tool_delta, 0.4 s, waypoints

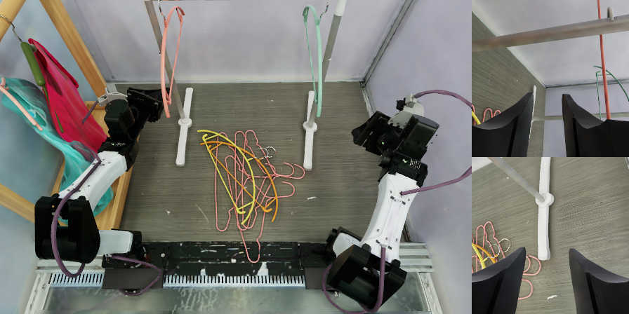R 356 683 461, -2 47 88, 93 34 -16, 49. L -226 656 594, 23 10 97, 30 -95 2, 32. Camera 941, -1 87 49, 100 1 0

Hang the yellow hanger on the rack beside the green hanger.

R500500500500500500501 L382425413529501546499
